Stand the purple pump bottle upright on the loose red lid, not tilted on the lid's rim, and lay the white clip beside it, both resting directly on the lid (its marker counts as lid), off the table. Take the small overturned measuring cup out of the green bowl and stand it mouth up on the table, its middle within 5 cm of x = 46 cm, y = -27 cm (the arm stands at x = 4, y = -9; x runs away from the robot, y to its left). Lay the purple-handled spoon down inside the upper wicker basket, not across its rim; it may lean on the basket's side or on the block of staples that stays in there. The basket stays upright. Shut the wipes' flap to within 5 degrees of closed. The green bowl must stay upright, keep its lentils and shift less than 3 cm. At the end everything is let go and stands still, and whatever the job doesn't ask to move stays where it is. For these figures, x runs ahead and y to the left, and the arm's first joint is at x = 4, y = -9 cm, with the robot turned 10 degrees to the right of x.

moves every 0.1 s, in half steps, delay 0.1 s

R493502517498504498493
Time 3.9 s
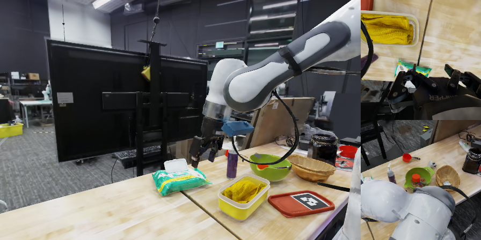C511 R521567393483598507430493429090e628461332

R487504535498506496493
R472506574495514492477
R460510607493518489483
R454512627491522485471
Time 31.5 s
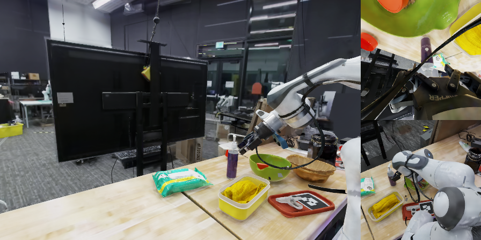C511 R568576452434574514477498403088e660470354

R472542522504502496491
R483530519
R495516516
R501508512
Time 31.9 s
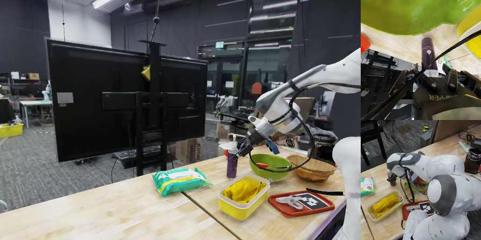C511 R563582454435575514478498402079e656470363

R503502510
R503500508
R504500506
R502500504
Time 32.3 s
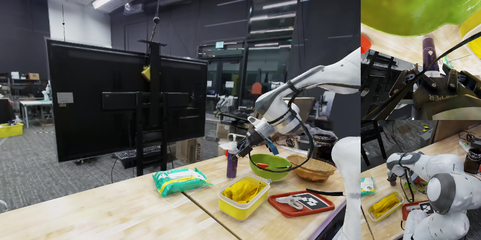C511 R564582455435575515477499403079e656470364

hold
hold
R498502496
R498502496
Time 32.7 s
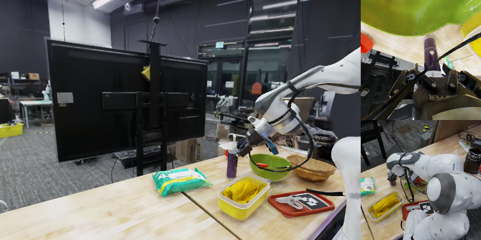C511 R564582455436575516476500403079e656470364

R498502496
R498500496
hold
hold
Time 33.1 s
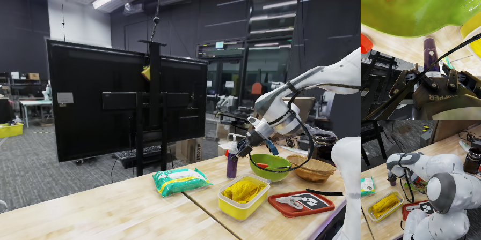C511 R564583455436575516476500403079e656470364

hold
hold
hold
hold
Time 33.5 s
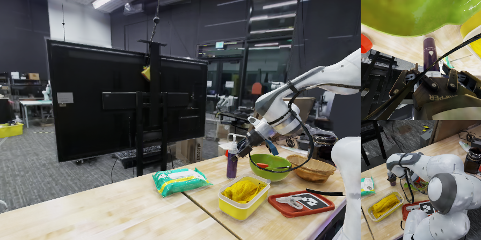C511 R564582455435574516476500403079e656471364

hold
hold
R502500500500500500460
R502500500500500500460
R502500500500500500460
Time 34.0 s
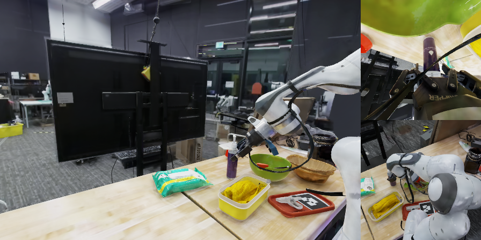C511 R564582455435574516476500403066e657471364

R502500500500500500460
R502500500500500500460
R502500500500500500460
R502500500500500500460
